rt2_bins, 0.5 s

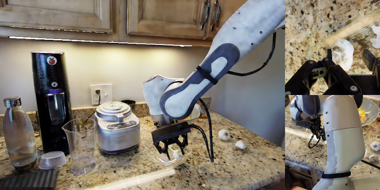R 509 299 30, -18 -34 -92, 36 85 -38, 56. Camera 65 670 465, 87 -40 -30, -40 -91 5

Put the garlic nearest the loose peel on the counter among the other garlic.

0 128 128 128 128 128 128 91
